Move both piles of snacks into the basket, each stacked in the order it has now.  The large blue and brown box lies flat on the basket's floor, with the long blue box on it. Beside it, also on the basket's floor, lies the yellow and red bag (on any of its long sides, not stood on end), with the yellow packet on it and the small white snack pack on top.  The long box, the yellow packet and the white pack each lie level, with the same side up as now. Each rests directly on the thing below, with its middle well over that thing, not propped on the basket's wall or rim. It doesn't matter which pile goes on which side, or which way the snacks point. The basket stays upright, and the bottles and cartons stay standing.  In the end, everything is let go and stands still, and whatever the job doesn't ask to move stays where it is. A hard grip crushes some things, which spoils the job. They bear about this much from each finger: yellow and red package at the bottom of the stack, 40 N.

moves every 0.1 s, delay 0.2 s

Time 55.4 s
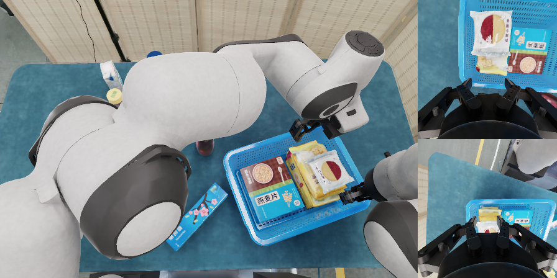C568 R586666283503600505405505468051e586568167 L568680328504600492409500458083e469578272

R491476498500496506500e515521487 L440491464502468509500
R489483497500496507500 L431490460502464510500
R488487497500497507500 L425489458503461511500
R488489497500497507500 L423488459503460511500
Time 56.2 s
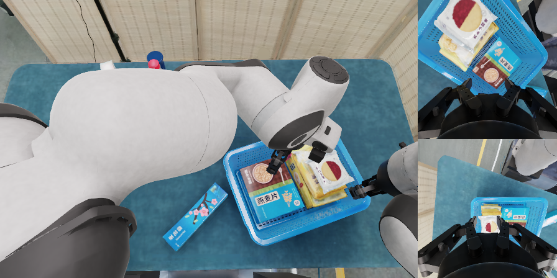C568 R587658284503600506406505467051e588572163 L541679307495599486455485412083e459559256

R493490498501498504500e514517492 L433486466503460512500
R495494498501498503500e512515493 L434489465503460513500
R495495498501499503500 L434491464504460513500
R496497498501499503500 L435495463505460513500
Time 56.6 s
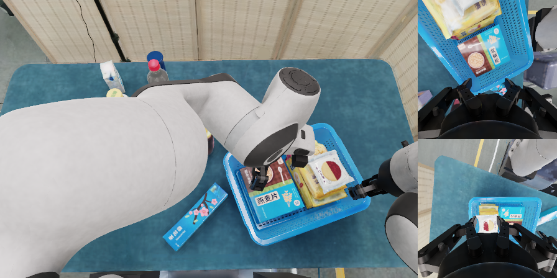C568 R585656284501600505406502467051e590574162 L525677298491598482495481402083e453552243

R497498498 L435498462506460513500
R498502498 L437501462506461513500
R498505498 L439504463507463512500
R498511498e508511495 L447508469507467510500
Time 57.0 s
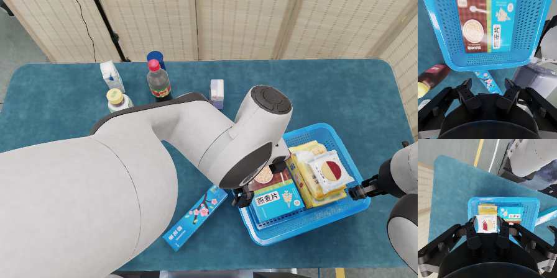C568 R585655283500600505406501466051e591575162 L509678287486597479535485408083e448548232

R498517498e507509496 L454511474508472509500
R498527497 L463517481507478506500
R498535497502500499500 L471523486506482505500
R498531497 L479525491504487503500
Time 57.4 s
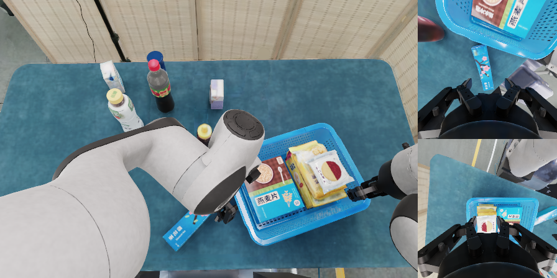C568 R585658283497600504406498467051e592576162 L496682277482596478563494423083e445546223

R498525497 L485526494503491502500
R500516498 L492518497502495502500
R503510499502502498500 L496512499501497502500
R505508500502502497500 L498507500501498502500
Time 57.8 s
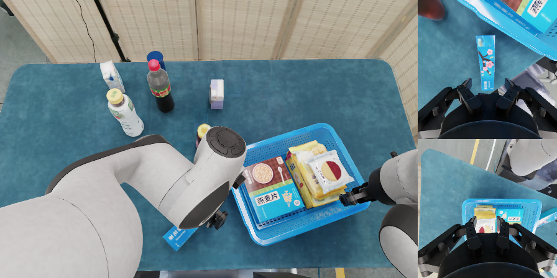C568 R583664282496600504406497466051e594577162 L490689274482596479572498431083e445546223

R506507500501502497500 L498503502
R506507499501501497500 L497502503
R505507499 L497501503
R504507499 L497501503
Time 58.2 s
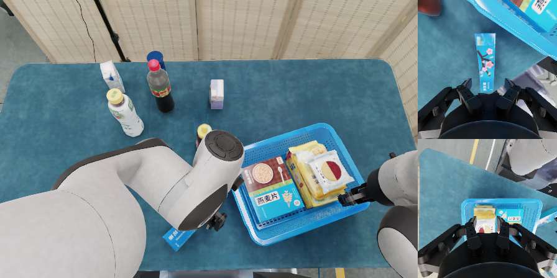C568 R583665282496600505406498467051e593577162 L490691273483596478573498432083e445546224

R503506499 L498501502
R502504500 L499501501
R502502500
R502501501
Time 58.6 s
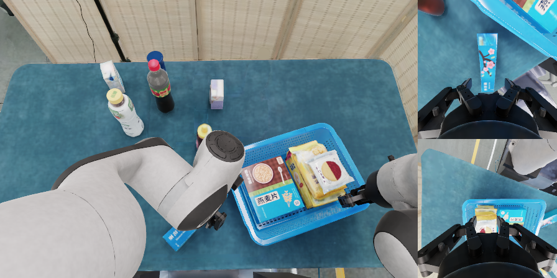C568 R584666281498600506406500467051e592577161 L489691274482596479574500432083e445546225

hold
hold
hold
R501499501
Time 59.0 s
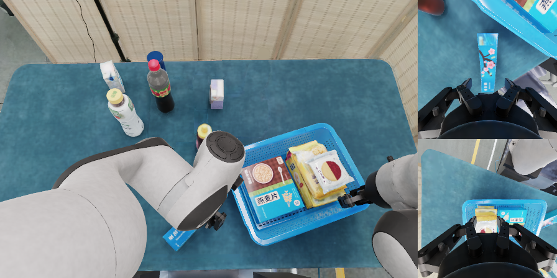C568 R584667281498600506405500467051e592576161 L489691274481596479574500432083e446546225

R501498501
R501498501
R501498501
R501498501
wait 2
